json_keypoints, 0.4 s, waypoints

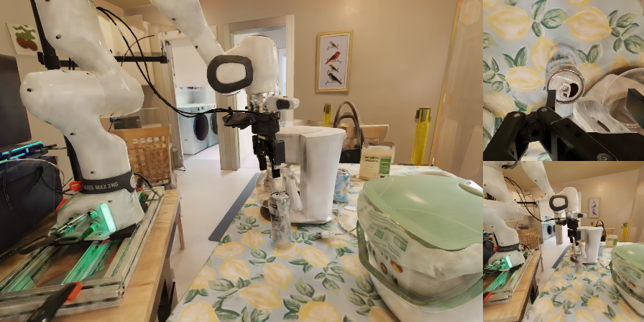R 427 -8 214, 6 0 -100, -24 97 -2, 73. Camera 276 -625 426, 11 96 -27, 99 -13 -5
{"arm": {"points": [418.9, -7.9, 333.6, 437.9, -53.5, 214.7, 415.4, 37.2, 213.0]}}

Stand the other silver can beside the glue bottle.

{"arm": {"points": [436.6, -22.4, 324.7, 459.5, -64.6, 205.1, 433.3, 25.4, 205.1]}}
